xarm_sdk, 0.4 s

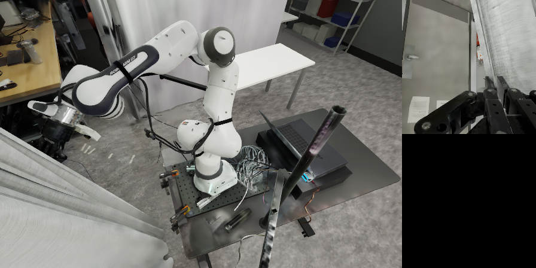R 545 36 451, 61 58 -54, -69 72 0, 9. Camera 184 469 957, -21 -64 -74, -95 31 0
arm.set_servo_cartesian([545.4, 36.0, 450.8, -179.7, 57.2, -135.9])
arm.set_gripper_position(91)

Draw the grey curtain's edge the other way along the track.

arm.set_servo_cartesian([551.3, -40.1, 432.7, -180.1, 54.6, -139.5])
arm.set_gripper_position(1)
